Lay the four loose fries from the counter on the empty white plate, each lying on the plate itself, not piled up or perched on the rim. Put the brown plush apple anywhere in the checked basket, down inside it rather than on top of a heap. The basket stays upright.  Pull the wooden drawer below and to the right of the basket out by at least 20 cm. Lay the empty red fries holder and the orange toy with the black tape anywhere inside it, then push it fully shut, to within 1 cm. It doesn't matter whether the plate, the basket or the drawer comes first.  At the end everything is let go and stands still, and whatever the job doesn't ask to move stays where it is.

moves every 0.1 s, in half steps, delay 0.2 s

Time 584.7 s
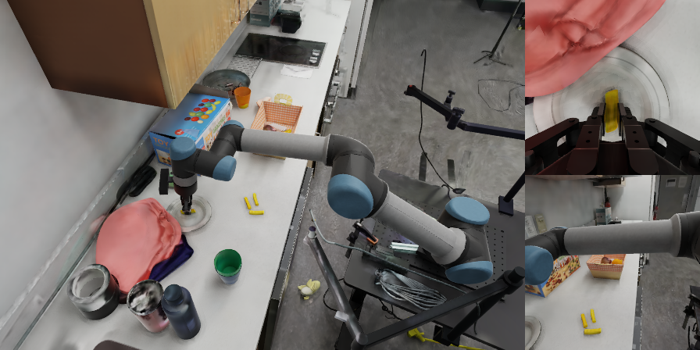C547 R429744435489599499488500599013

R502502500500500498507
R500500500500500500507
hold
R500486502
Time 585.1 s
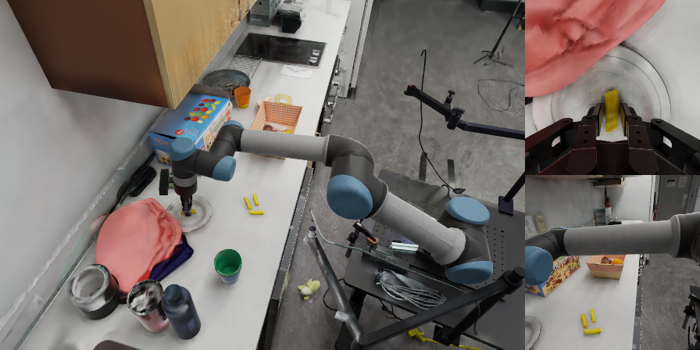C547 R429744435490599499488500599021

R502472502
R500462500500500500510
R500456500500500500510
R498456500500500500509
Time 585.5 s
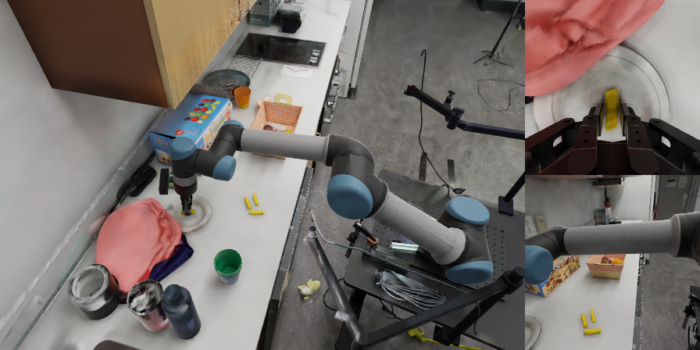C547 R429743435490599498488500599021

R500460500
R500470500
R500484500
R500490500
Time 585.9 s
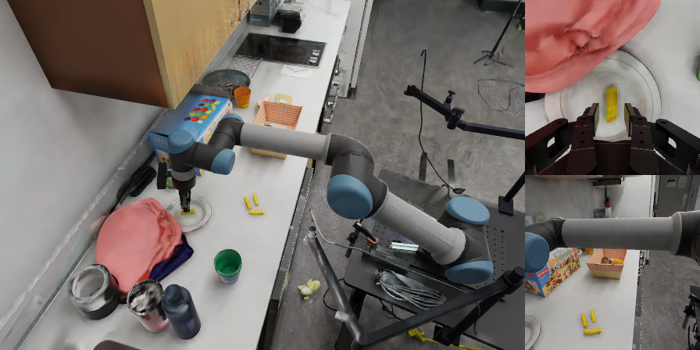C547 R429737435490600498488500599030

R500490500
R500494500
R500492500
R500492500
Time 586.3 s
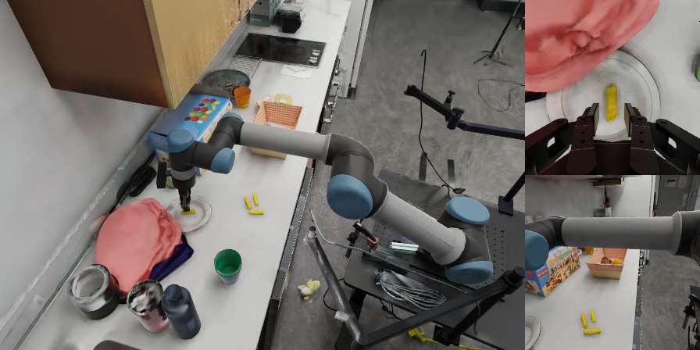C547 R429737435490600498488500599030

R500496500
hold
hold
hold
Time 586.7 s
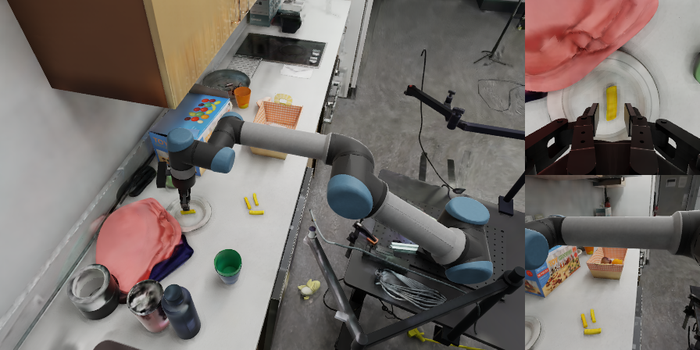C547 R429736435490600498488500599030

hold
R504498500
R510496503
R522490507
R535486510
R549484511500502500500
R563484512
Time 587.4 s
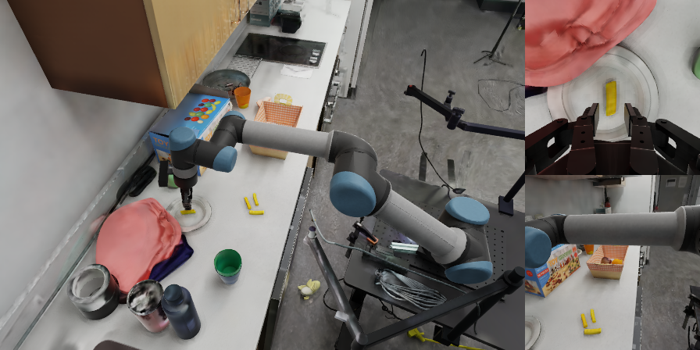C547 R431735435490600498488500599030

R577482511500504502500
R591486506
R600488504
R610492499500502500500
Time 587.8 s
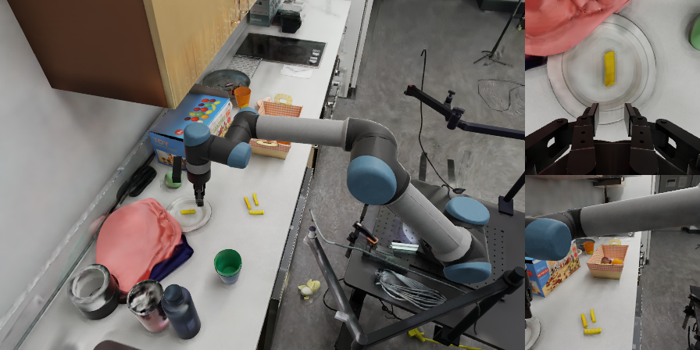C547 R441733437490600499489500599030

R616496497
R620502493500504500500
R620506491
R615508487
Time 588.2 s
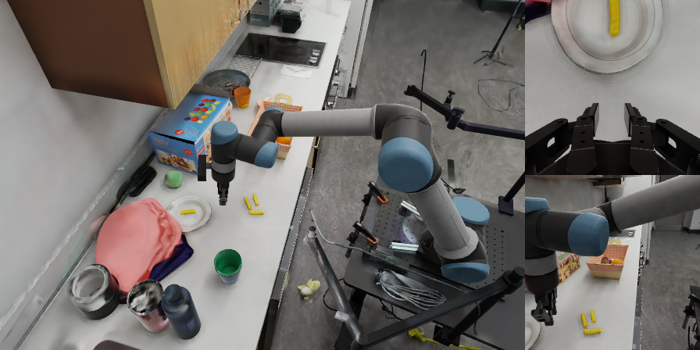C547 R463731437490599499491500600030

R603510486502502500500
R587512487
R567510490
R544506493
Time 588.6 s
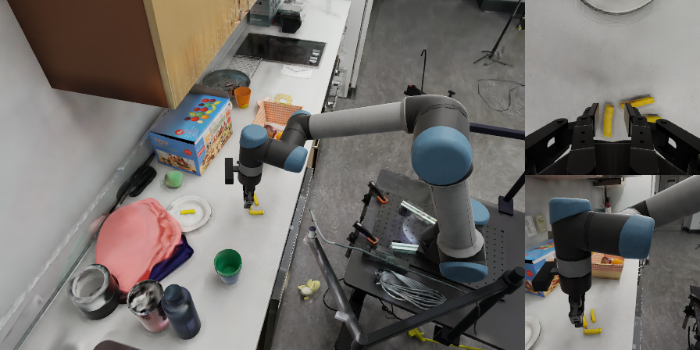C547 R483733434490600499492500600030

R520504497
R504502500
hold
hold
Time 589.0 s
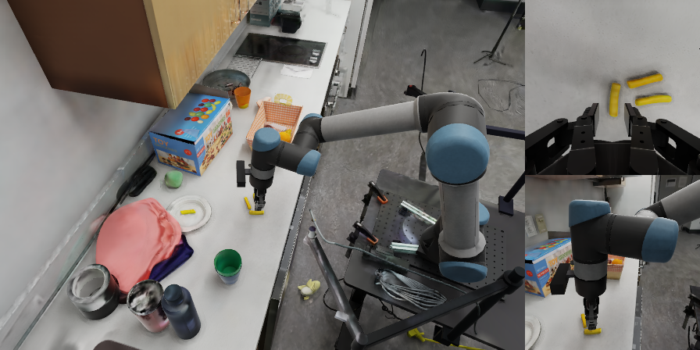C547 R490734433490600500492500600030

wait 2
R500512502500506500500
R500524504500510500500
R498532504500512500500
R498534504500510500500
R498534504500506500500
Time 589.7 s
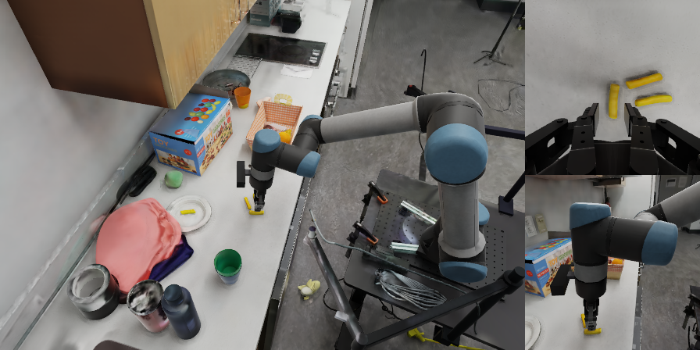C547 R490735433490599500495500600030

R500536502
R500526502
R500524500
R500524500
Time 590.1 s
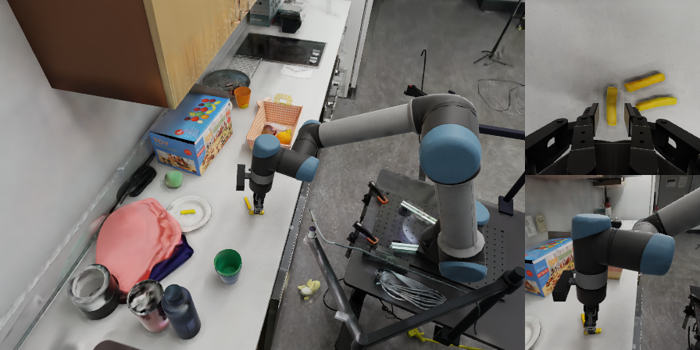C547 R489741434489599500499500600030

R500522500
R500518500
R500514498
R500512498
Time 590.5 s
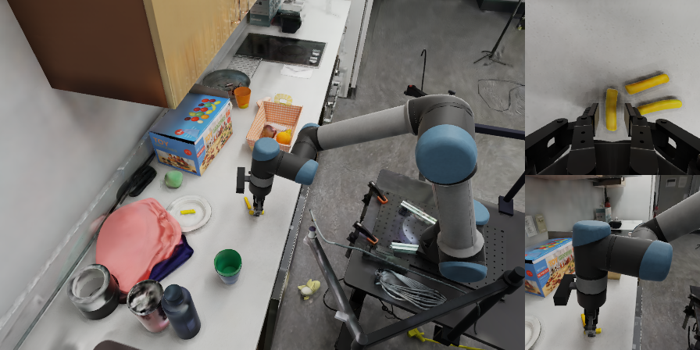C547 R489743434489599500499500600030

R502510498
R502508500
R502508500
R502506500500502498470
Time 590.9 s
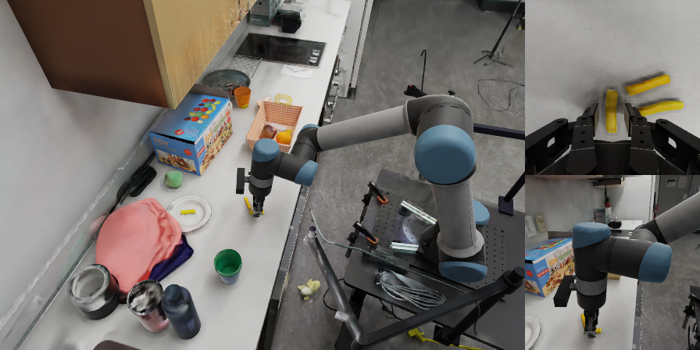C547 R489744434489599500499500600030

R502506498500502498470
R500504498500500500472
R500502498500498500488
R500502500500500500488
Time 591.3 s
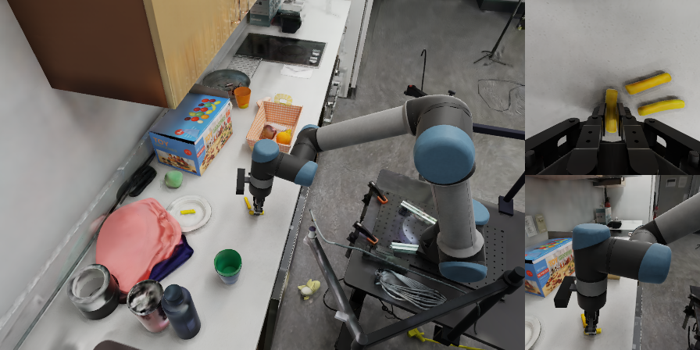C547 R489745434490599501500500600012

R502502500498500498488
R502490500
R504478498
R504468500
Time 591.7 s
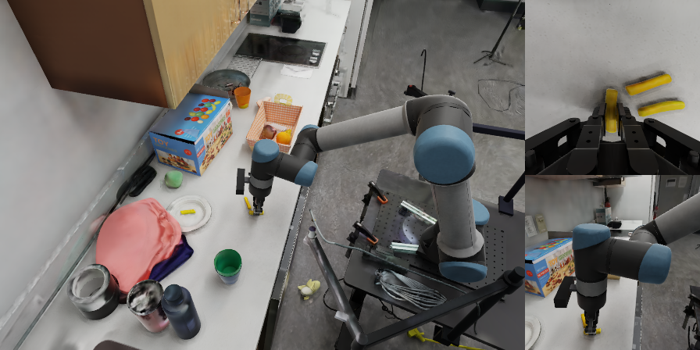C547 R489745434489599500500500600012

R502462502
R500460502
R500458502
R500470502
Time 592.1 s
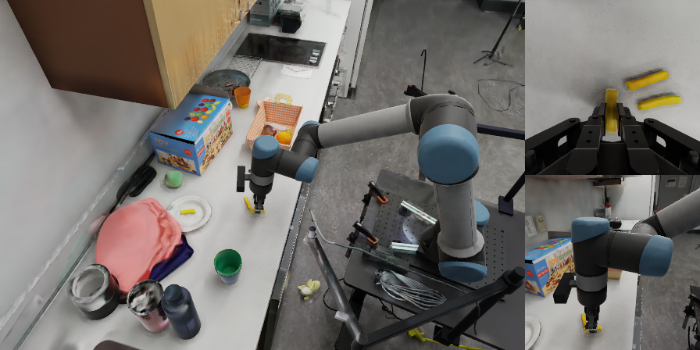C547 R490741434491600499499501600012

R498480502
R498488502
R498490502
R498490502
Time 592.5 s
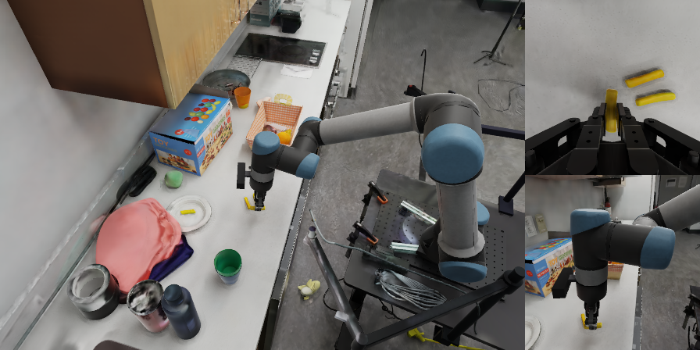C547 R491738434491600499499501600012

R498490502
R498492502
R500496502
hold
hold
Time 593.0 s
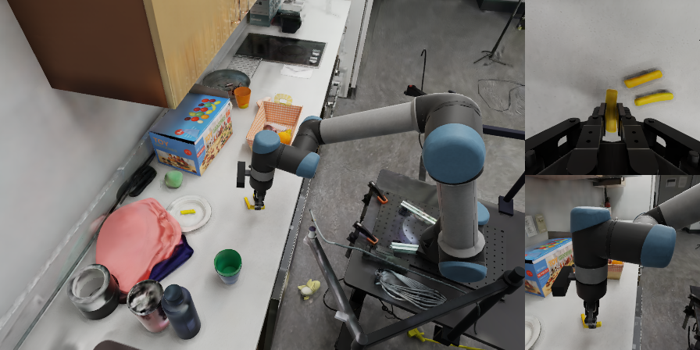C547 R490737434490600500499500600012

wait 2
R492498500
R472494502
R444492501
R416490501500498500490
R394492499
R377492496500496500490
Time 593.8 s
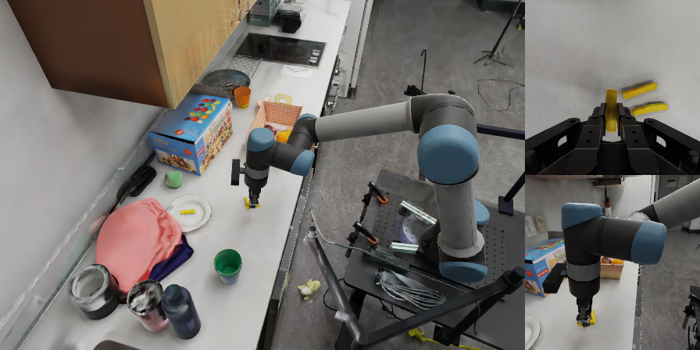C547 R484735435490599500499500600012

R371496488
R369500482500496498490
R374506476500496498490
R380512471500494498490
